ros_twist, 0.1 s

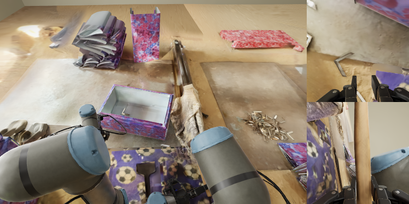R 141 -216 148, 33 -94 0, -17 -5 98, 28. L 427 363 99, 0 0 -100, 19 -98 0, 30. Camera -80 52 1005, 68 -2 -73, -3 -100 0

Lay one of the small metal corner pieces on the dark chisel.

right_twist: {linear: {x: 0.000, y: 0.000, z: 0.000}, angular: {x: 0.00, y: 0.00, z: 0.00}}
right_gripper: {position: 0.000}
left_twist: {linear: {x: -0.167, y: -0.026, z: -0.132}, angular: {x: 0.03, y: 0.02, z: 0.93}}
left_gripper: {position: 0.030}
